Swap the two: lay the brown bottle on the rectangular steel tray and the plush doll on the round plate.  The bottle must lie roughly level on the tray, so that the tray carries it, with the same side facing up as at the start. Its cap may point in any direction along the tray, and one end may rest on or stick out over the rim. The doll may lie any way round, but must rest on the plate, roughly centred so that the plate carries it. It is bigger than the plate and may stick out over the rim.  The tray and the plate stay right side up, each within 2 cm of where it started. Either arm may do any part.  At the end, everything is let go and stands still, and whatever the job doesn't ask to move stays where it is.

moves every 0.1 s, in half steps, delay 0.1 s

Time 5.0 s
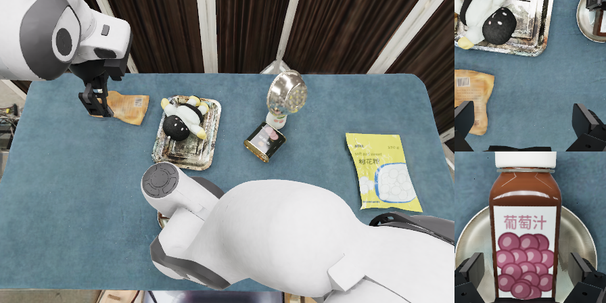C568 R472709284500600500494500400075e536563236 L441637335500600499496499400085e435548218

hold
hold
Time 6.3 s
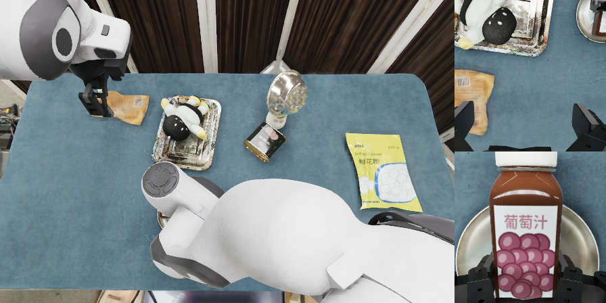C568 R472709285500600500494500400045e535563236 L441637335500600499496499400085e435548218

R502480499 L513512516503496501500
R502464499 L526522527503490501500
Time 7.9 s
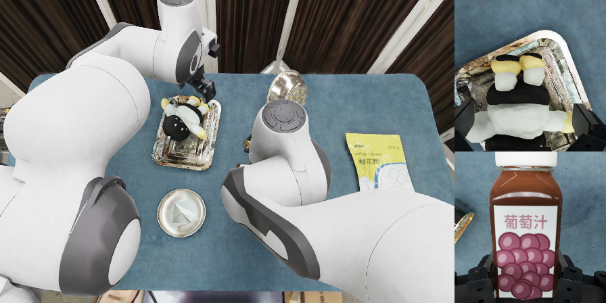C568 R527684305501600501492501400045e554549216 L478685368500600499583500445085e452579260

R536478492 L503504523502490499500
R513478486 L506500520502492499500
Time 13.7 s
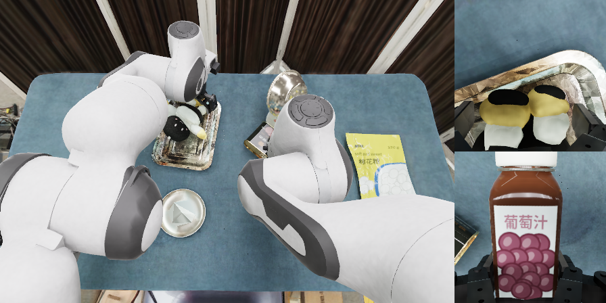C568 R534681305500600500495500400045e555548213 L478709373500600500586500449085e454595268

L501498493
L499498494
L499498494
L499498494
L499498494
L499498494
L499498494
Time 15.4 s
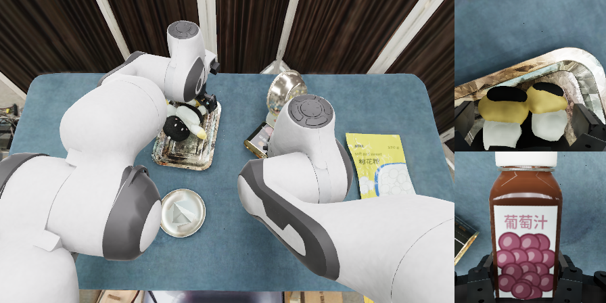C568 R534681305500600500495500400045e555548213 L478709372500600500586500449085e454594268

hold
L500500500500500500460
L500500500500500500460
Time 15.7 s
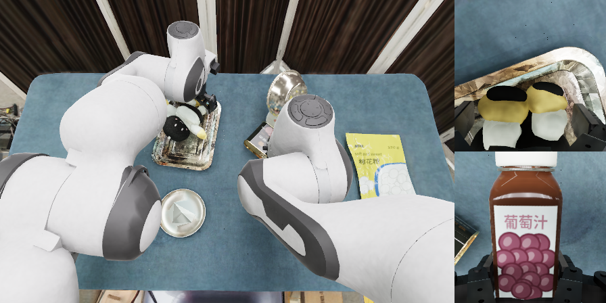C568 R534681305500600500495500400045e555548213 L478709372500600500586500449083e454594268

L500500500500500500460
L500500500500500500460
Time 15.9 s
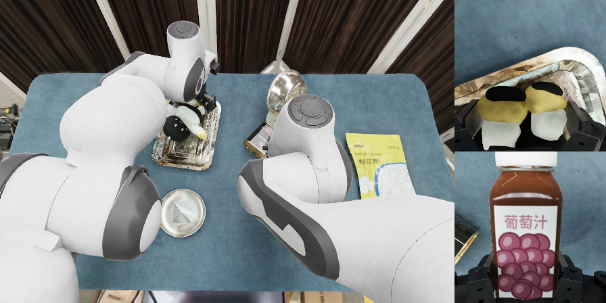C568 R534681305500600500495500400045e555548213 L478709372500600500586500449069e454594268

L502502499500500500460
L501504497498500501460
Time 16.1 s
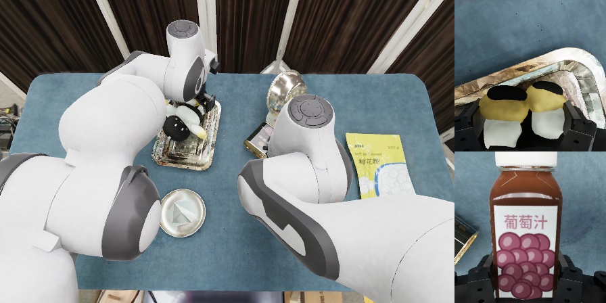C568 R534681305500600500495500400045e555548213 L478708373500600500586500449063e454594268

L502484499500500500460
L502466499500500500460
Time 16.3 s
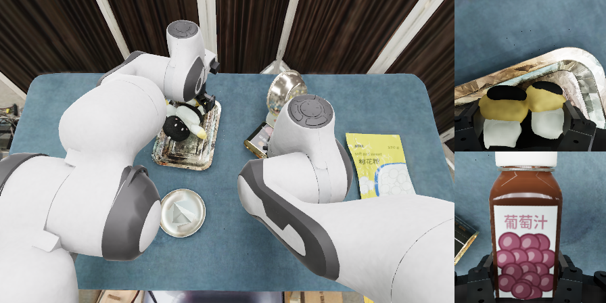C568 R534681305500600500495500400045e555548213 L478708373500600500586500449063e454594268

L501422490
L500378484
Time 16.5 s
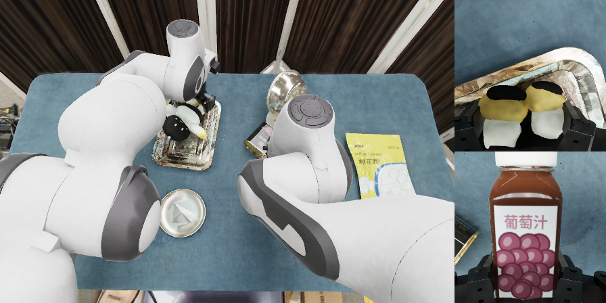C568 R534681305500600500495500400045e555548213 L478707373500600500586500449063e454593267

L500360441
L501358402
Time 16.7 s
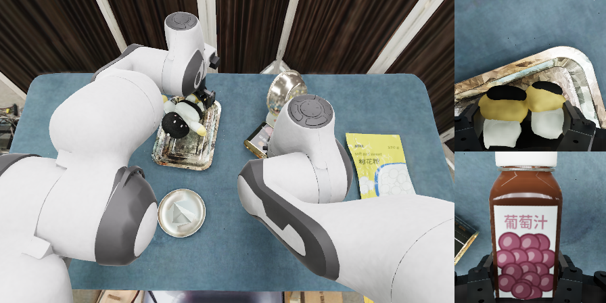C568 R534681305500600500495500400045e555548213 L478700372501600500586500449063e453589265

L501396350
L499434312
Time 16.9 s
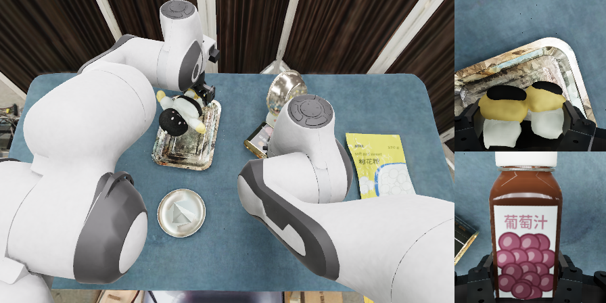C568 R534681305500600500495500400045e555548213 L479690367501600500586499449062e452580260

L496468293500496500490
L493486288
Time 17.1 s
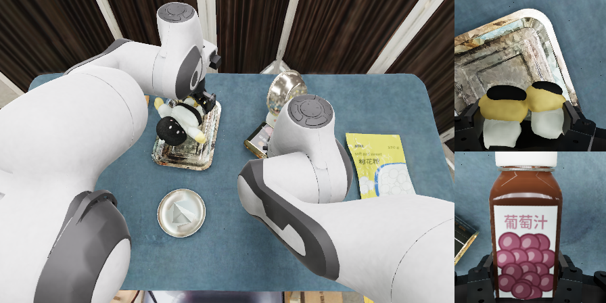C568 R534681305500600500495500400045e555548213 L480685355501600498585498448062e452571252

L491492289504494500490
L493490293506494499490
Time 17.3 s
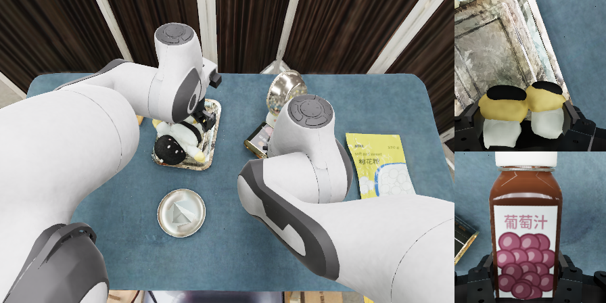C568 R534681305500600500495500400045e555548213 L480685340501600497585497448062e450563244

L494492299508496498490
L495498305508496498490
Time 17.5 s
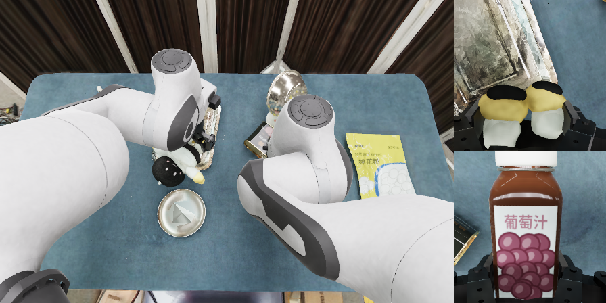C568 R534681305500600500495500400045e555548213 L480686325501600496585497448062e449557235

L496518341508496498490
L497536377509494500490
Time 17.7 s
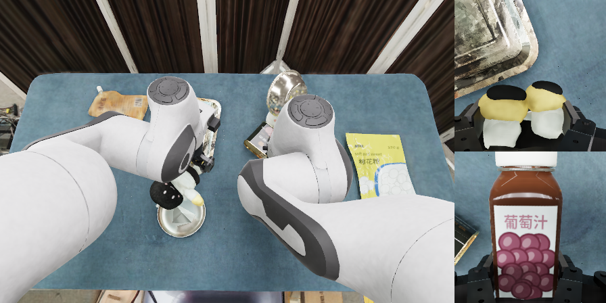C568 R534681305500600500495500400045e555548213 L480687311502600496585497448062e446552227

L499544430509494500490
L501546472509494500490
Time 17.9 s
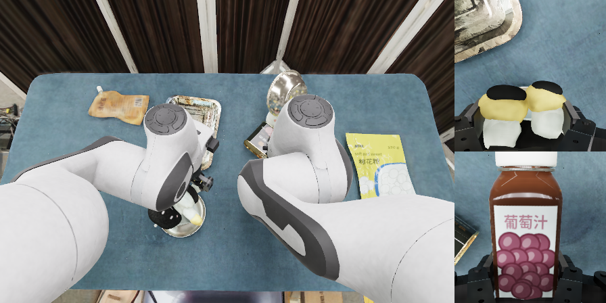C568 R534681305500600500495500400045e555548213 L479690301502600497585497448062e445550222

L504530500506496499490
L508516514506496499490
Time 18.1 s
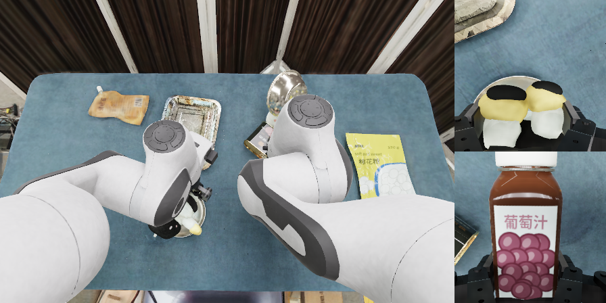C568 R534681305500600500495500400045e555548213 L478693297502600497585497448062e445550221

L510508522506496499490
L512504523506496499490
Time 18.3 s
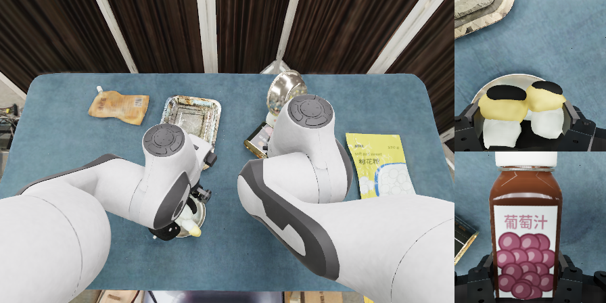C568 R534681305500600500495500400045e555548213 L478694296502600498585497448062e445550222

L511504521506496499490
L510506519504496500490
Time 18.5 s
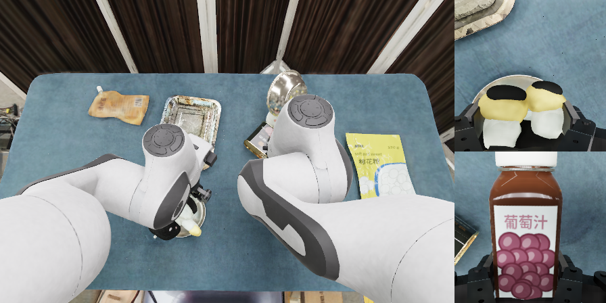C568 R534681305500600500495500400045e555548213 L478694297502600498585497448062e445550222

L509506518
L508506514
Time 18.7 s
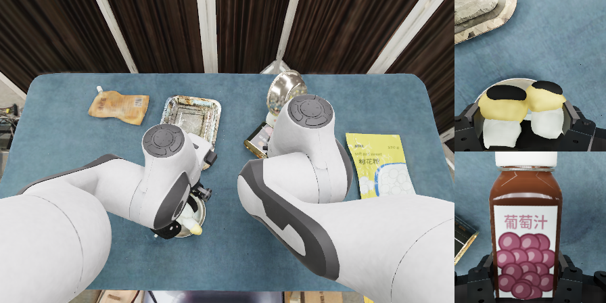C568 R534681305500600500495500400045e555548213 L478694297502600499586498449062e446550222

L507504512
L503502510
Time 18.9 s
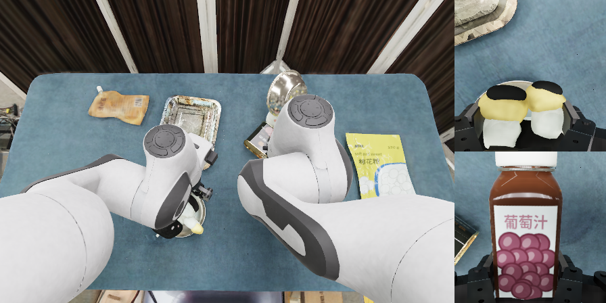C568 R534681305500600500495500400045e555548213 L479695298502600500586498450062e446550223

L501500506
L497498504
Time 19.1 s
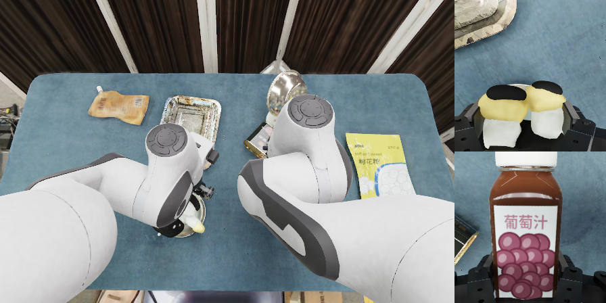C568 R534681305500600500495500400045e555548213 L480695299502600500586498450062e446551224

L496498502
L497498499
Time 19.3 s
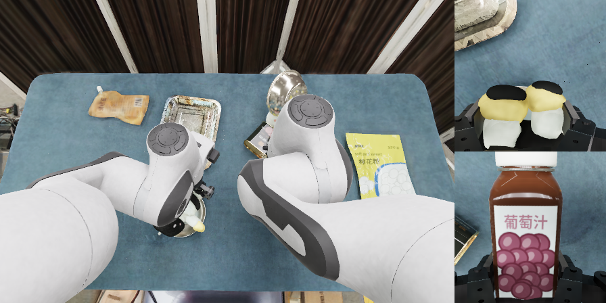C568 R534681305500600500495500400045e555548213 L480695299502600500586498450062e447551224

L496498497
L496498497
L496498497
L496498497
L498498496
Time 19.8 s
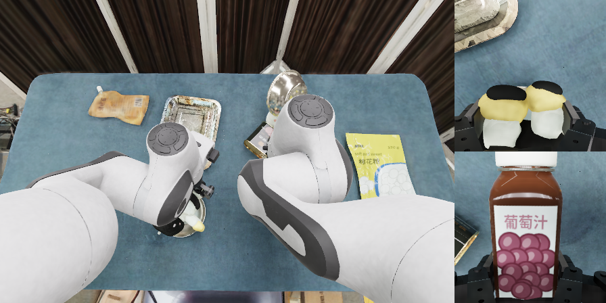C568 R534681305500600500495500400045e555548213 L480695299502600500586498450062e447551224

L498498496
L500498496
L500498496
L498498496
L498498496
L498498496
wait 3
L499512498
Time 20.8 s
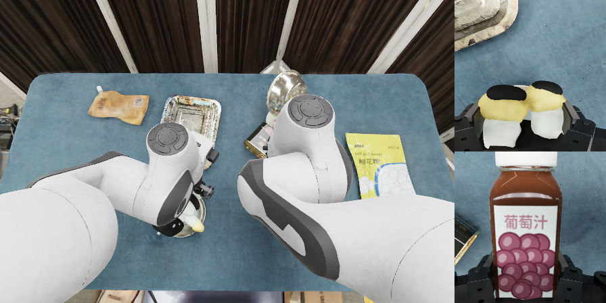C568 R534681305500600500495500400045e555548213 L479695299502600500586498450062e447551224

L499528498
L496548497
L497564499
L499568503
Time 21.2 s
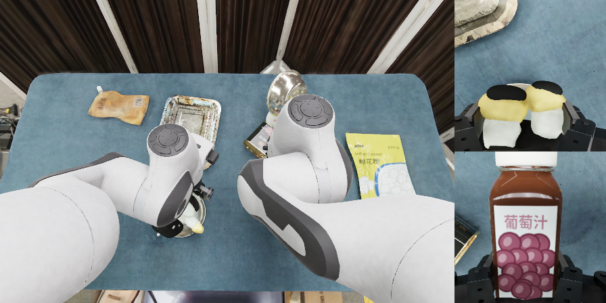C568 R534681305500600500495500400045e555548213 L479697298501600499586498450062e447551225

L501564506
L502550508
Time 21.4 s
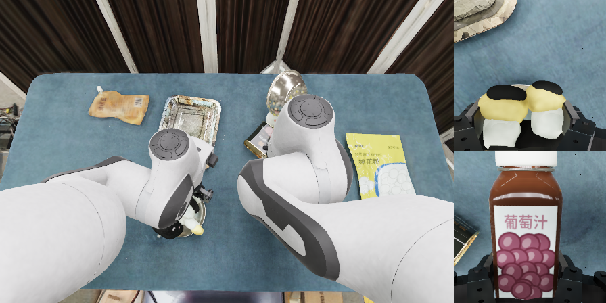C568 R534681305500600500495500400045e555548213 L478701298501600499586499450062e448553228

L503538510
L505526513
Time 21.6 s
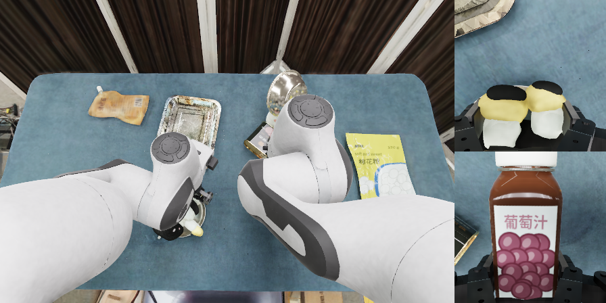C568 R534681305500600500495500400045e555548213 L478704297501600498586499450062e449554230

L505518513504500495490
L506514515504500495490
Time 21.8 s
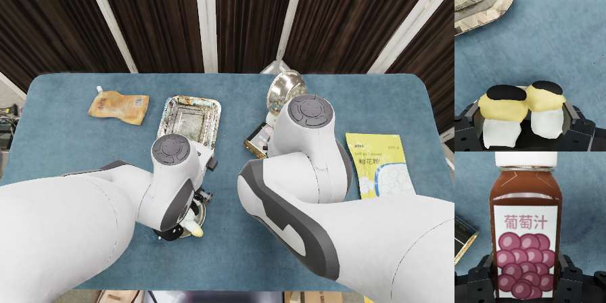C568 R534681305500600500495500400045e555548213 L478705297500600498586499450062e450554231

L505512513
L507512512503500496523
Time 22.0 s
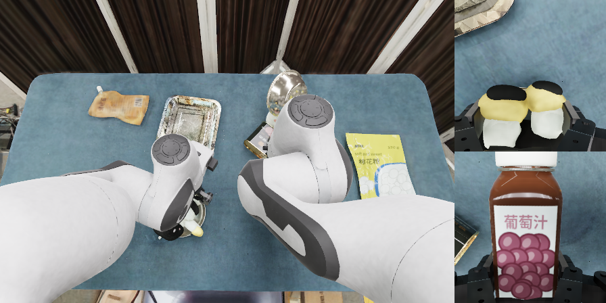C568 R534681305500600500495500400045e555548213 L478705297501600499586499450062e450555231

L506512511503500496523
L505512509503500496523
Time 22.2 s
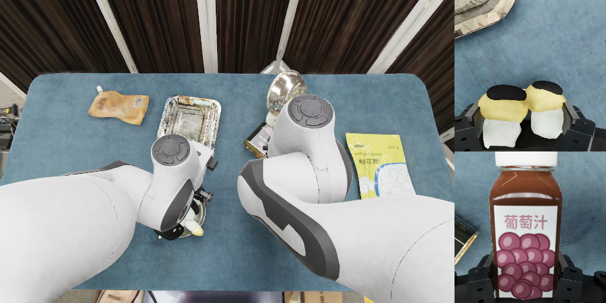C568 R534681305500600500495500400045e555548213 L478705298501600499586499450065e450555231

L504510507501500497517
L503508505501500497508
